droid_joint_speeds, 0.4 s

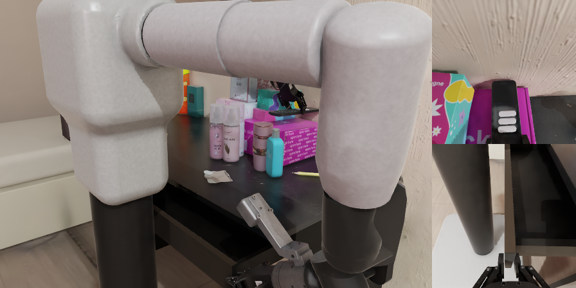R joints 49 89 -124 -98 19 -47 21, 100 -244 -52, 1 84 -54, 100 0 1, 13. L joints -83 18 85 -70 -132 31 66, 629 65 160, 56 0 -83, 1 -100 0, 46. Camera -311 -697 411, 60 74 -30, 78 -63 0

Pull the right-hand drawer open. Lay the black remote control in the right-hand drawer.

[-0.07, 0.06, -0.08, -0.05, -0.21, -0.04, -0.22, 0.52, 0.00, 0.00, 0.00, 0.00, 0.00, 0.00, 0.00, 0.97]
